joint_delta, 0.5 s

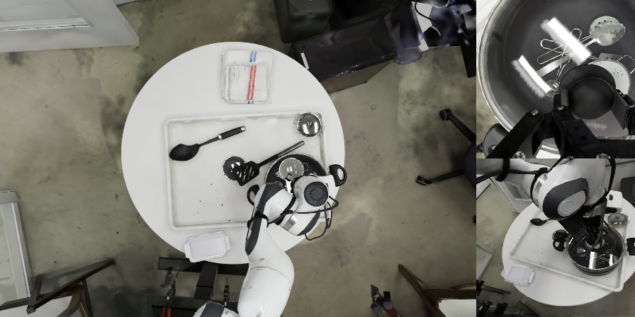R joints -27 54 -2 -86 3 144 1, 628 -342 163, 4 -3 -100, 50 86 -1, 46. Camera 650 -115 1526, 4 0 -100, 8 -100 0

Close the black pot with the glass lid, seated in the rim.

R500506500507499497500459
